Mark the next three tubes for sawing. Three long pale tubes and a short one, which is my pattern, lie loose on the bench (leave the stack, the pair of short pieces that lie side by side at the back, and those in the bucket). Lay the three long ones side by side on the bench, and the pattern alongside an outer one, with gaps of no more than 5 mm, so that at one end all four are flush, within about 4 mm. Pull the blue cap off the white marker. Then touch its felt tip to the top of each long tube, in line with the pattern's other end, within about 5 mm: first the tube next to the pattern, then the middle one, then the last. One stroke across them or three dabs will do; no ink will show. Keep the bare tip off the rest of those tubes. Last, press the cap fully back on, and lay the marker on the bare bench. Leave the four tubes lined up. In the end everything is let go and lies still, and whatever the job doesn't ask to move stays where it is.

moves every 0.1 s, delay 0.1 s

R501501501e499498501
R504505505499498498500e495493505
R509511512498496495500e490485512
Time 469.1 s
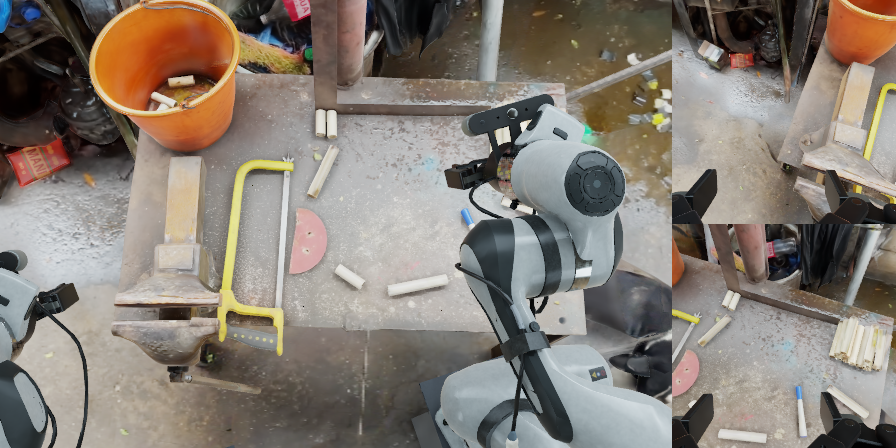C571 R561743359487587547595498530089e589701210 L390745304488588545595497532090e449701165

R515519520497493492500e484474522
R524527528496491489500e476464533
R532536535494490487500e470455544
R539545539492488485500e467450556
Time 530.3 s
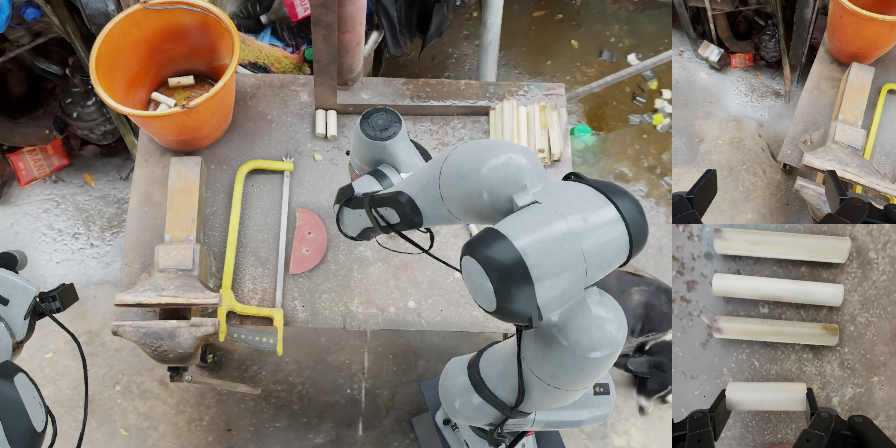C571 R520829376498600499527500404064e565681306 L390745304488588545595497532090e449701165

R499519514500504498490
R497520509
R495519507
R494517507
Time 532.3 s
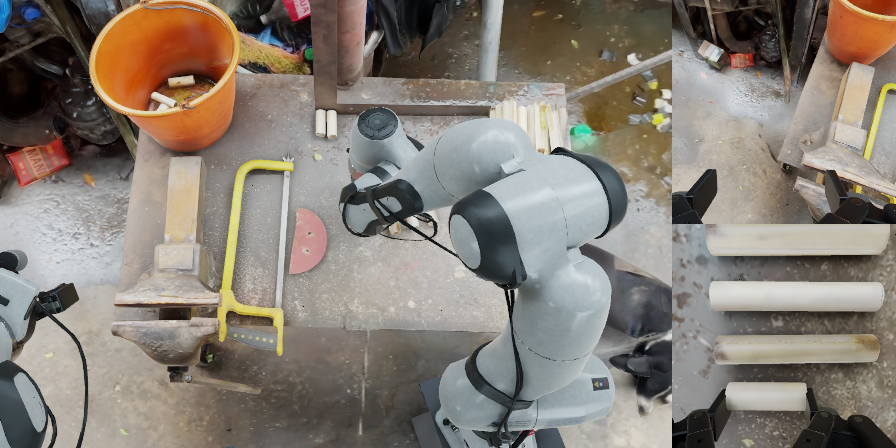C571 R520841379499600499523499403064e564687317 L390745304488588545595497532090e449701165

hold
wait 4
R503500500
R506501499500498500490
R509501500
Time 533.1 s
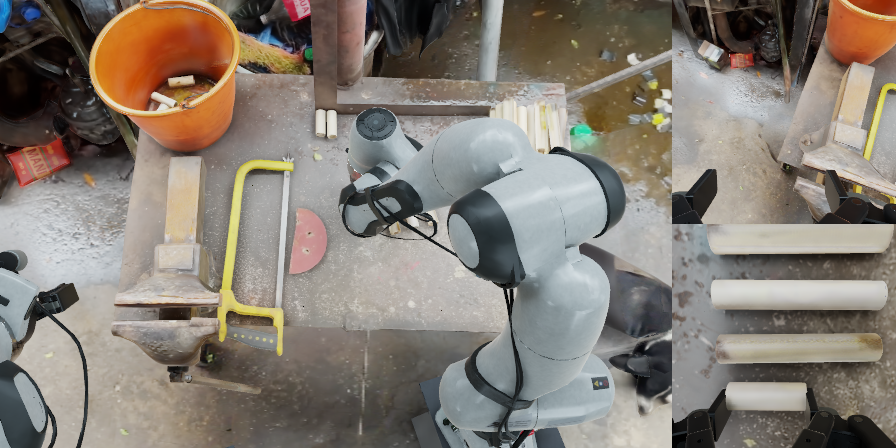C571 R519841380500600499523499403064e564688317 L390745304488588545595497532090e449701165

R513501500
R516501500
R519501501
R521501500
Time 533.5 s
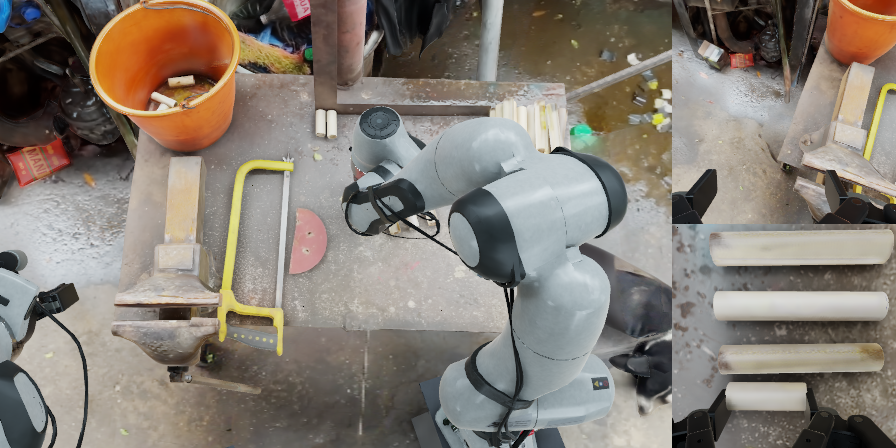C571 R522841381500600500523500403064e564688317 L390745304488588545595497532090e449701165

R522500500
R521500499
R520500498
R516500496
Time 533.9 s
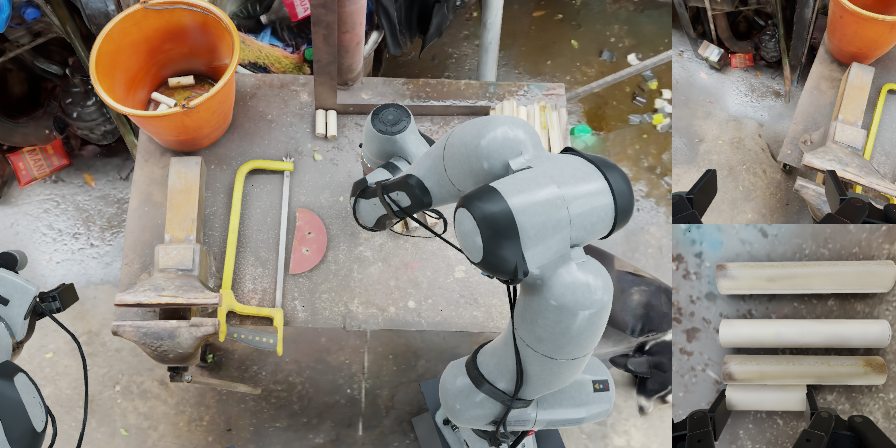C571 R527841383500600500523500403064e566688318 L390745304488588545595497532090e449701165

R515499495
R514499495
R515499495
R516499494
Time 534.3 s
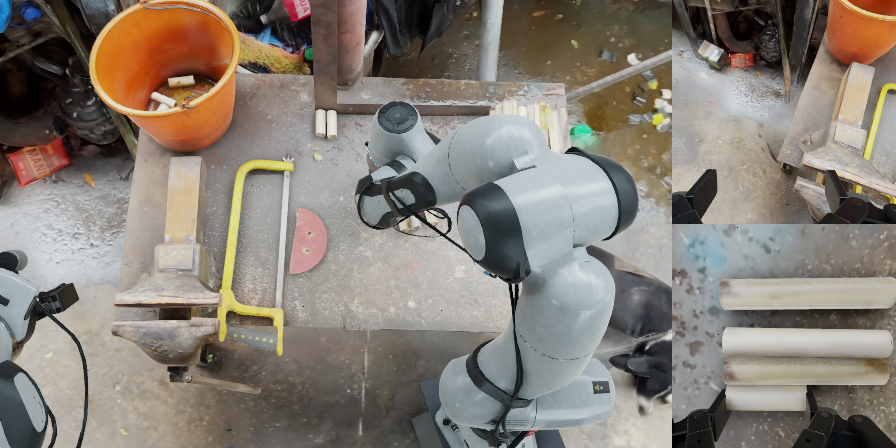C571 R529842384500600500523500403064e567688318 L390745304488588545595497532090e449701165

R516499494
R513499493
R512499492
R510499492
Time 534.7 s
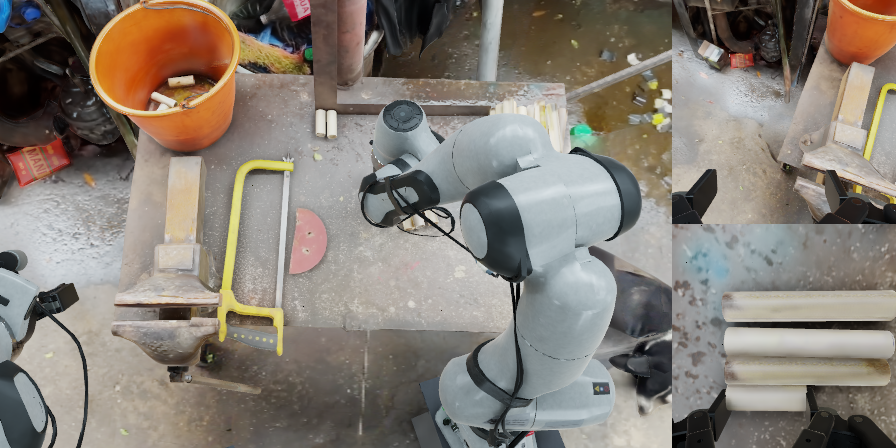C571 R531842385500600500523500403064e568688318 L390745304488588545595497532090e449701165

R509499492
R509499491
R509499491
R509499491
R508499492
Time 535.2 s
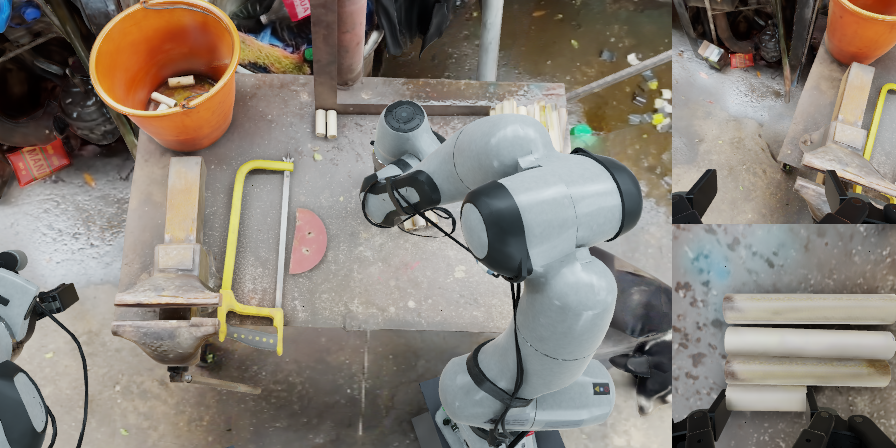C571 R532842384500600500525500403064e568688318 L390745304488588545595497532090e449701165

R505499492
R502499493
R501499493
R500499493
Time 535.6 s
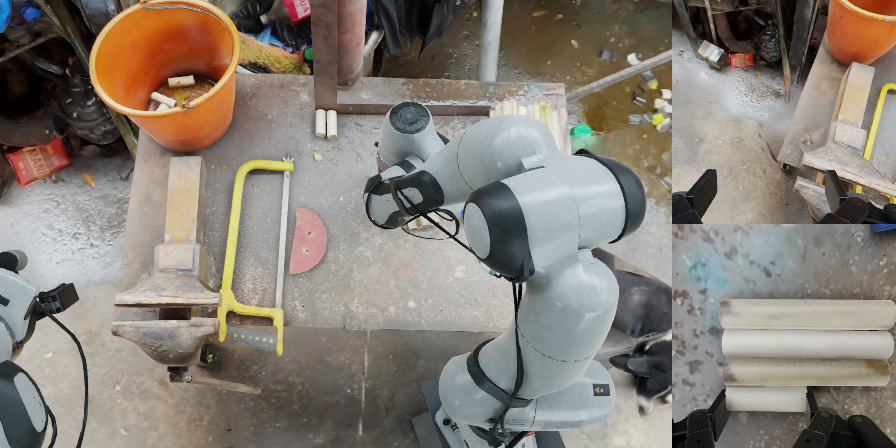C571 R534842384499600501525501403064e569687317 L390745304488588545595497532090e449701165

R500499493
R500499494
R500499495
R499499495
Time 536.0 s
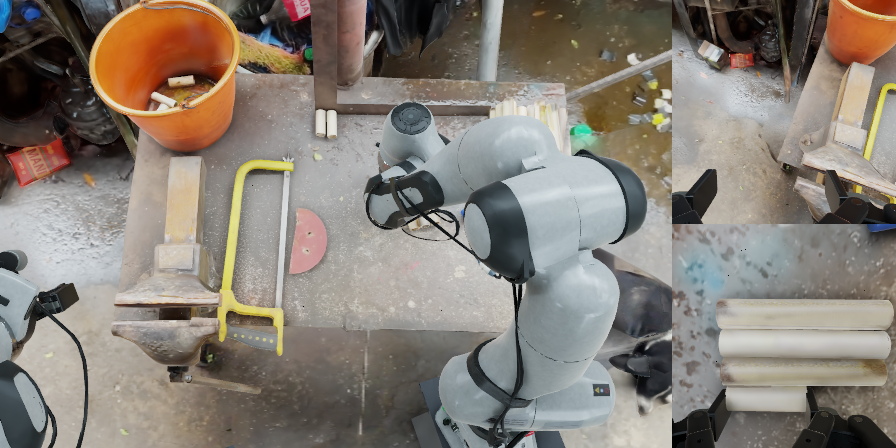C571 R534842384499600500525500403064e569687317 L390745304488588545595497532090e449701165

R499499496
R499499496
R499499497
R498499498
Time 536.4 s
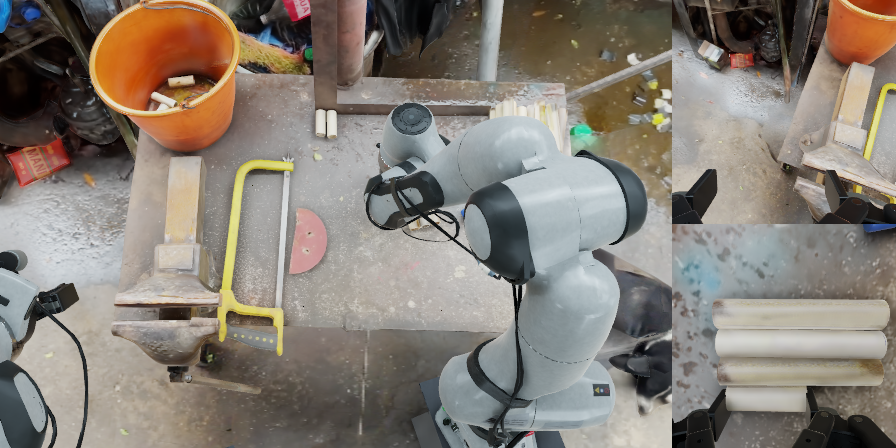C571 R534842383499600500525500403064e569687317 L390745304488588545595497532090e449701165

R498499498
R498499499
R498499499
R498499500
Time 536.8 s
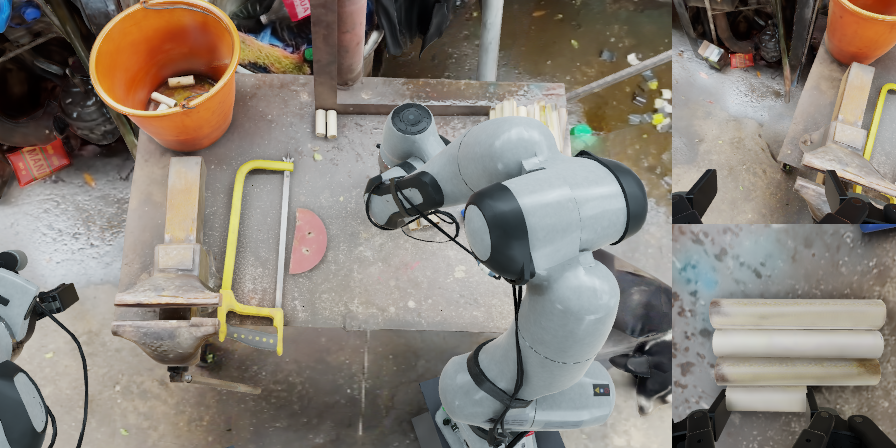C571 R534842382500600499525499403064e569687316 L390745304488588545595497532090e449701165

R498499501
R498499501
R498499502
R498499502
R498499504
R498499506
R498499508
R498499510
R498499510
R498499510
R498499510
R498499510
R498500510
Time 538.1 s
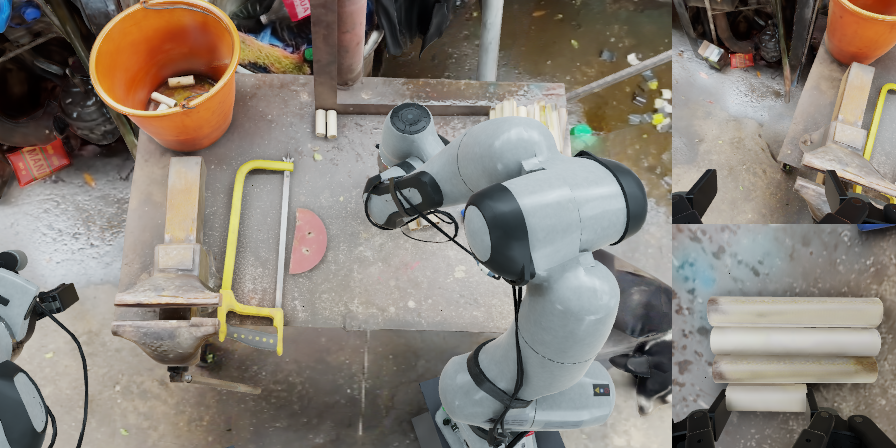C571 R534841382500600499525499403064e569687316 L390745304488588545595497532090e449701165

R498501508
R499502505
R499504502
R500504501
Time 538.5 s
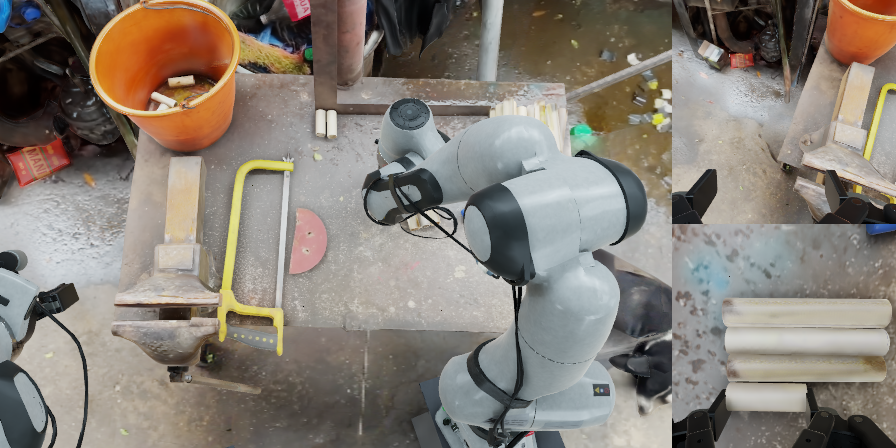C571 R534840384500600500525500403064e569687316 L390745304488588545595497532090e449701165

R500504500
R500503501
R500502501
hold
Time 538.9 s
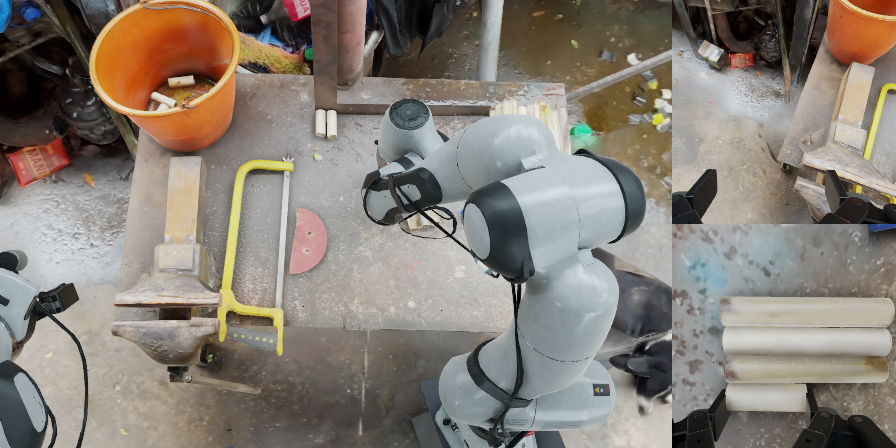C571 R534841384500600499525499403064e569687317 L390745304488588545595497532090e449701165

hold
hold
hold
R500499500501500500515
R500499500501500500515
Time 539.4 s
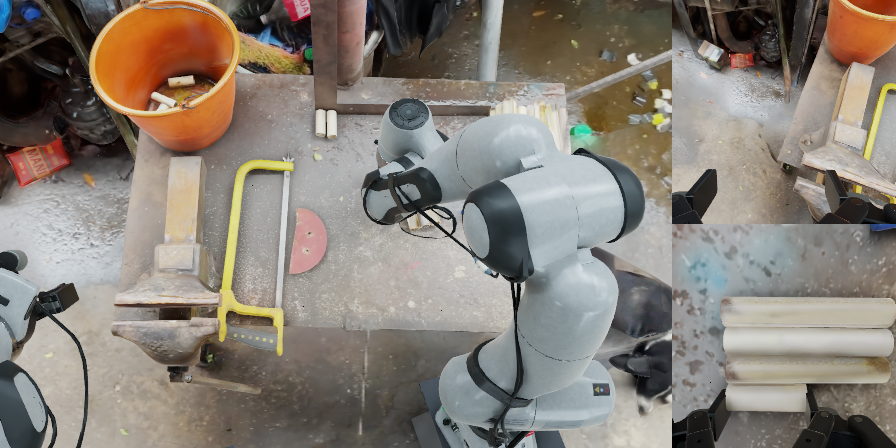C571 R534841384500600499525499403064e569687317 L390745304488588545595497532090e449701165

R500499500501500500515
R501499500501500500508
R501487499
R501476499
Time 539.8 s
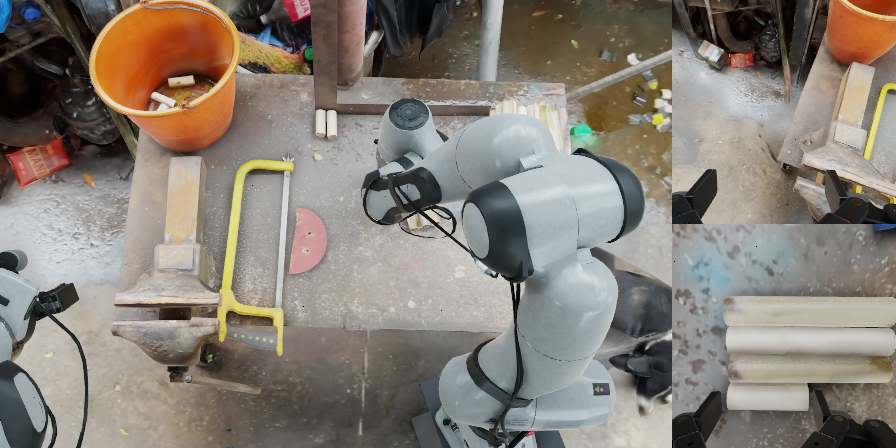C571 R533841385499600500525500403079e568687317 L390745304488588545595497532090e449701165

R503461497500498500500
R505447495500497499500
R513453489501489499500
R521463484503482500500
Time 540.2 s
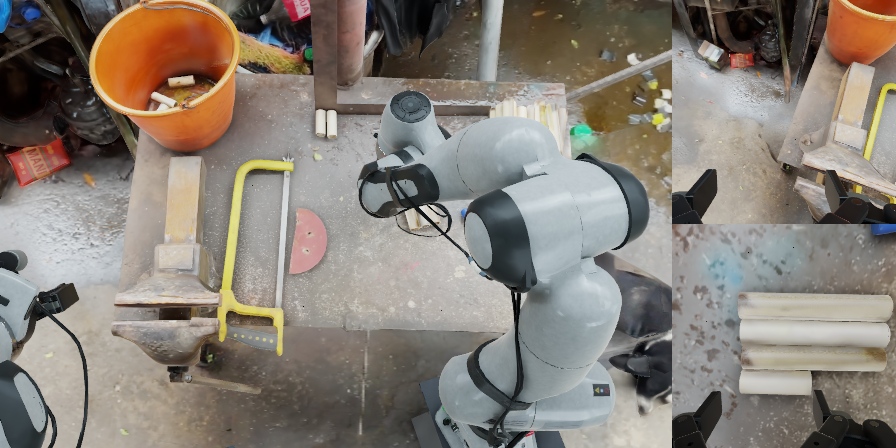C571 R532833386498600500529501404079e569684312 L390745304488588545595497532090e449701165

R528478477504477500500
R532489472504475500500
R531493472505474500478
R529493473505474500478
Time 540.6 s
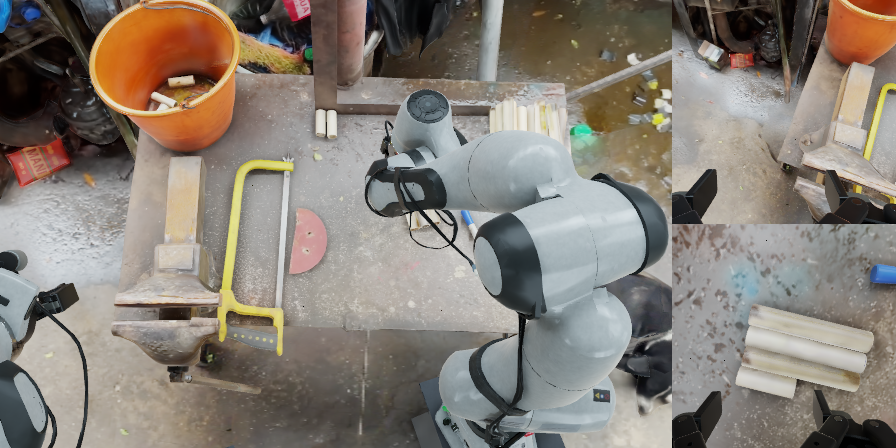C571 R539829382495600503552505415077e570680304 L390745304488588545595497532090e449701165

R528492474506474500480
R528490475506474500500
R529489476507474499500
R530489476507474498500
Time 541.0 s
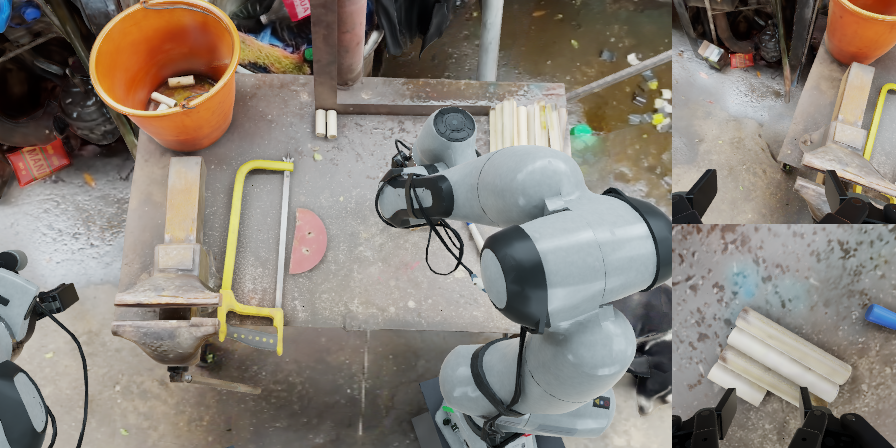C571 R544829378491599506571510430057e571678300 L390745304488588545595497532090e449701165

R530489476508474497500
R529490476508474497500
R528490476508474497500
R528490476508474497500
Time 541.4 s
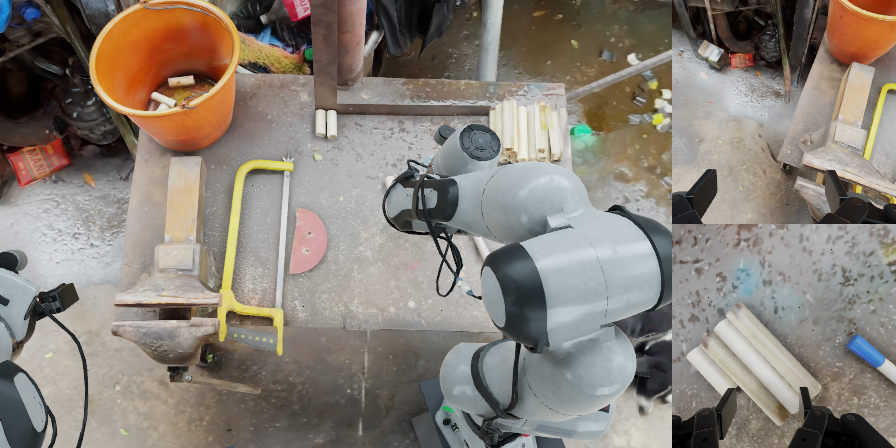C571 R551828373488599510587515453057e570676294 L390745304488588545595497532090e449701165

R529489476508474496500
R529489477508474496500
R528489477509474496500
R525489478509473497500
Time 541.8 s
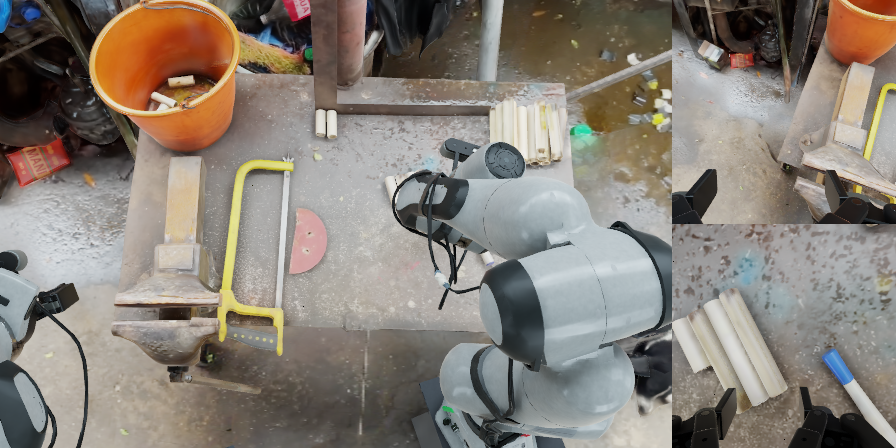C571 R559828368486598514597516480057e570675289 L390745304488588545595497532090e449701165

R524489478509473497500
R523489478509474496500
R522489479509474496500
R521489478510474496500
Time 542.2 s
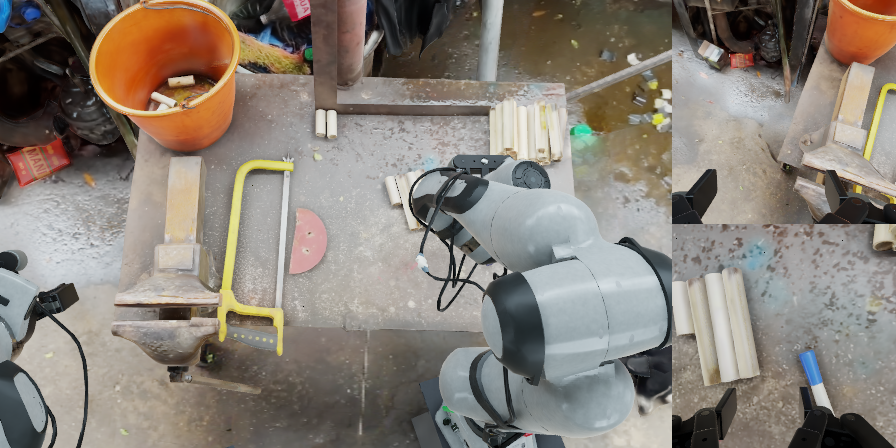C571 R566827364484597517599515509057e570674284 L390745304488588545595497532090e449701165

R520489479510474497500
R520489479510474497500
R520489479510474497500
R518489479510474497500
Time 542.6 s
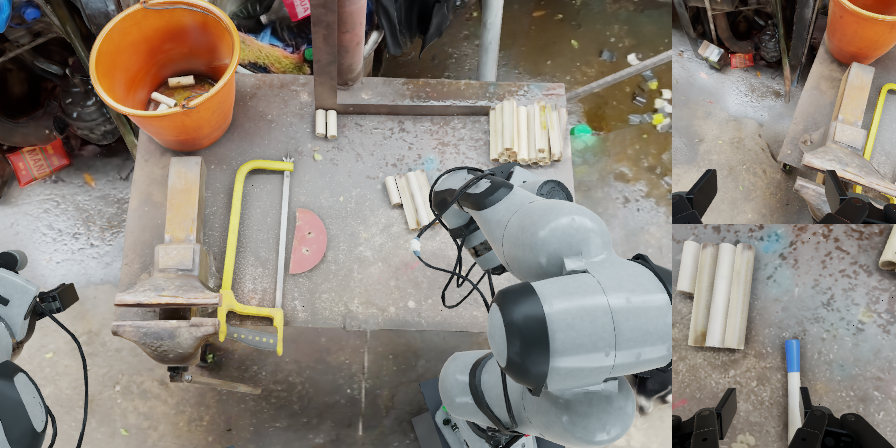C571 R574827359483596521593509536057e571673281 L390745304488588545595497532090e449701165

R514493480510476498500
R510496482509479499500
R504496487507485500500
R499500492505491501500
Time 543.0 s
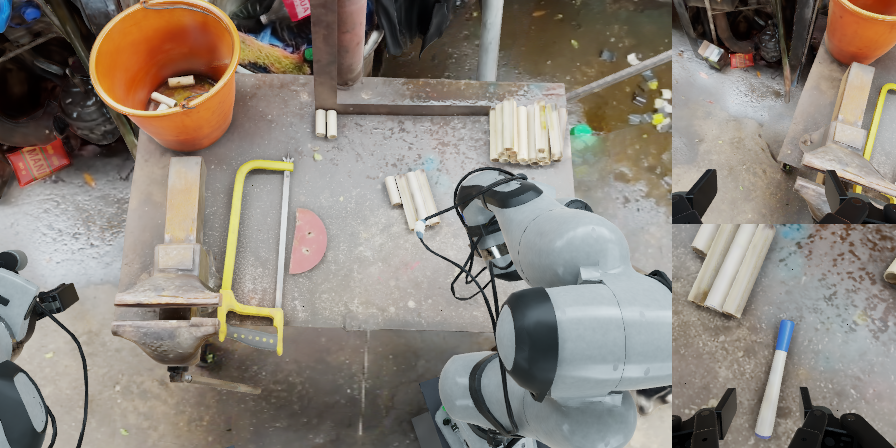C571 R581827354481595524582501558057e573673278 L390745304488588545595497532090e449701165

R495502496503495501500
R493505497502497502500
R495507498
R497510498
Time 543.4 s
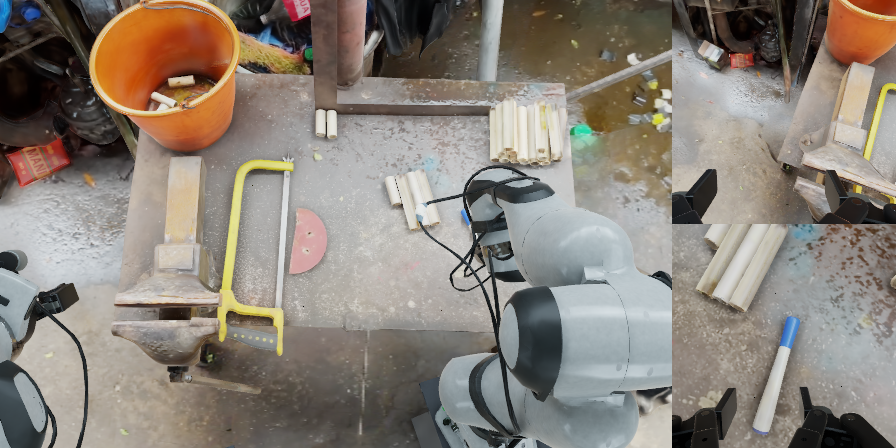C571 R581828353479594527578499562057e574673278 L390745304488588545595497532090e449701165

R499510500
R499510502
R499510504
R499508504
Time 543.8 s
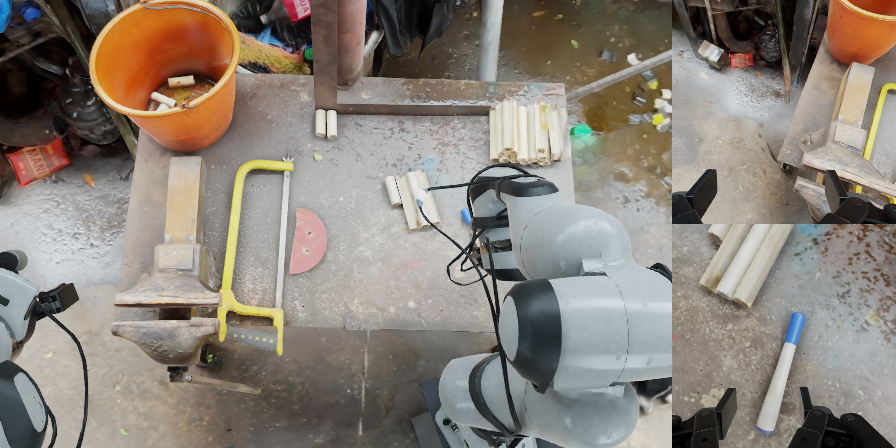C571 R580830352478594527578500563057e574673281 L390745304488588545595497532090e449701165

R500506504
R500504504
R500502504
R500502504
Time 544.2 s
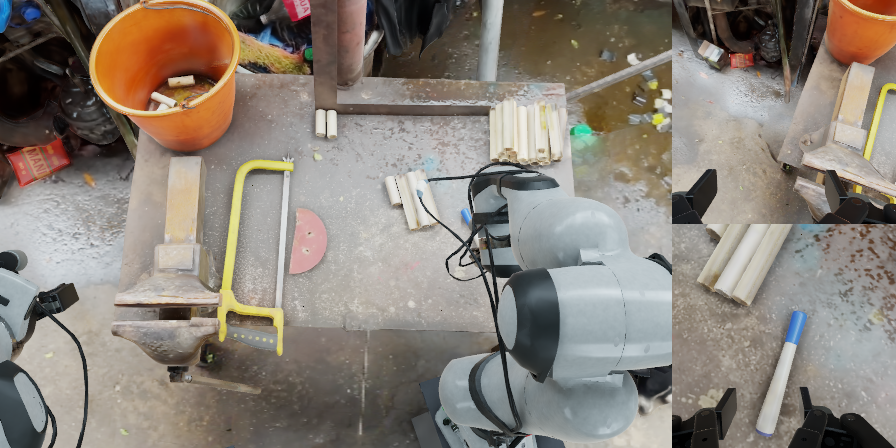C571 R580831352478594526578500563057e574673283 L390745304488588545595497532090e449701165

R500501503
R500502503
R500502502
hold
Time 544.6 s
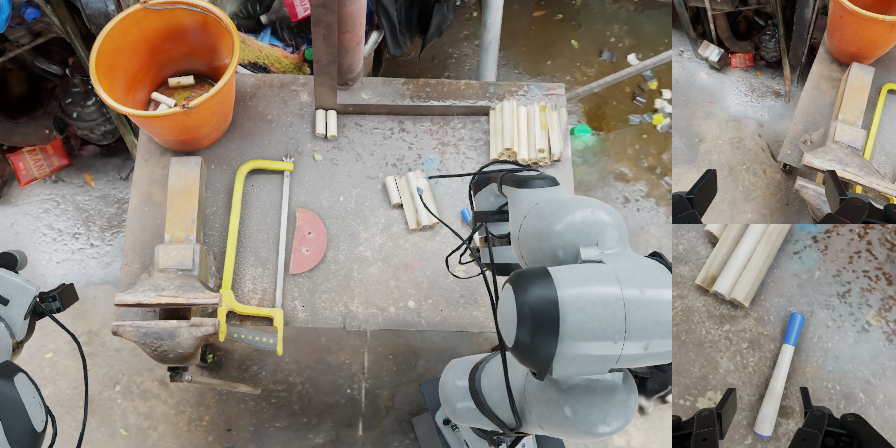C571 R580832353478594527578500563057e574673284 L390745304488588545595497532090e449701165

hold
hold
hold
hold
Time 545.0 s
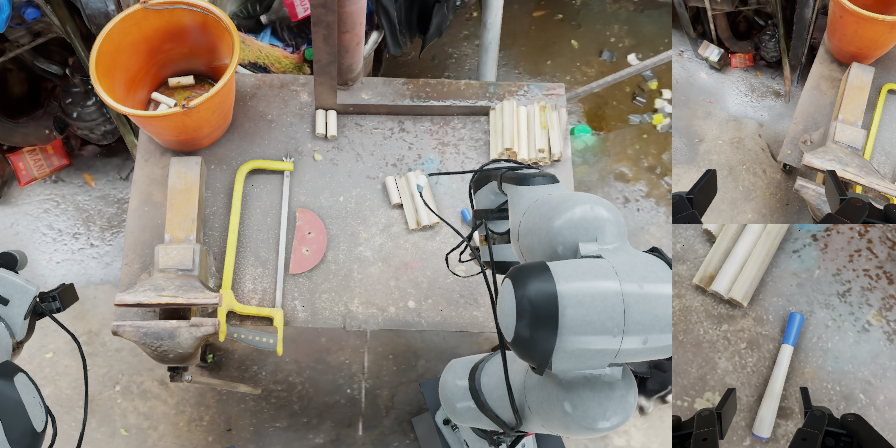C571 R580832353478594526578500563057e574674285 L390745304488588545595497532090e449701165

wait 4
R500506500
R501514499
R502518499
R503522500
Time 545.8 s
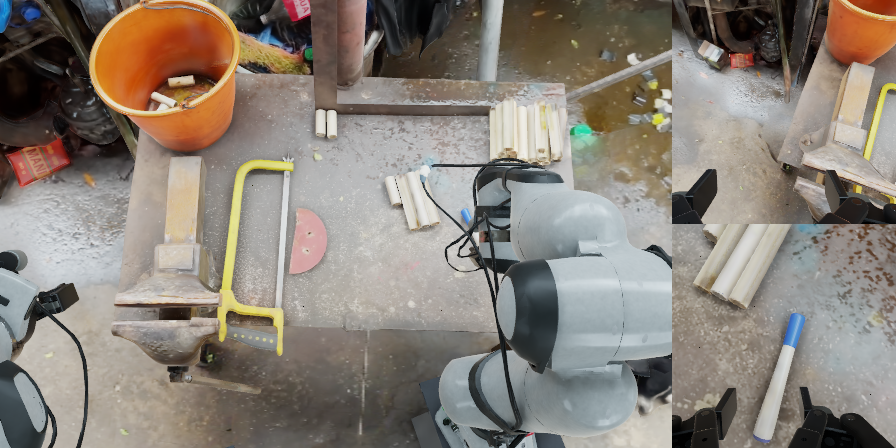C571 R580833353478593528578500563057e574674286 L390745304488588545595497532090e449701165

R503520500
R503517501
R502512501
R502508501
